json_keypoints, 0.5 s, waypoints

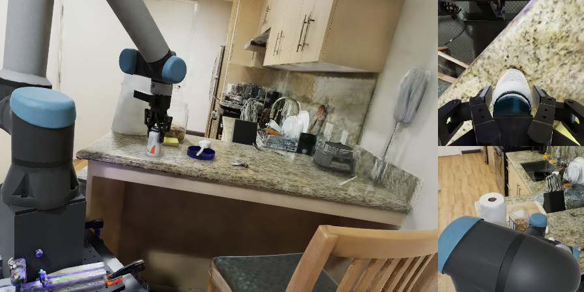R 408 161 72, 0 0 -100, 0 100 0, 56. Camera -202 -670 342, 73 63 -25, 68 -72 18
{"arm": {"points": [408.1, 161.2, 191.7, 408.1, 123.4, 71.7, 408.1, 199.0, 71.7]}}

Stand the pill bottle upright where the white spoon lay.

{"arm": {"points": [408.6, 162.0, 234.8, 408.3, 109.5, 114.9, 408.3, 214.5, 114.8]}}
